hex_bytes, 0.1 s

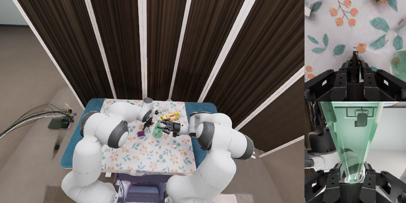R 79 863 494, -98 -16 11, -11 0 -99, 37. L -8 1022 591, 1 100 0, 69 -1 -72, 21. Camera 1077, 2 77 64, 100 -3 0

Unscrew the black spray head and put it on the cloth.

800800800800800800FEA8008047FC805806800FFA
